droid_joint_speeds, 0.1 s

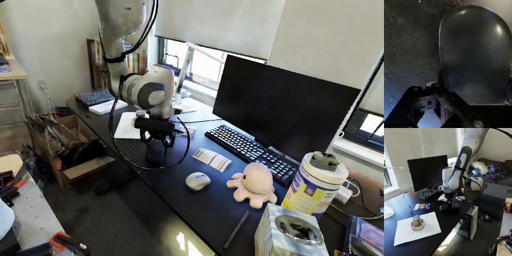R joints 0 33 4 -130 -2 162 -26, 522 45 22, 0 1 -100, -54 84 1, 68. Camera 68 -457 491, 71 53 -45, 65 -75 13

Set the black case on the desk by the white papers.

[-0.05, 0.00, 0.04, 0.02, 0.03, -0.04, -0.04, 0.68]
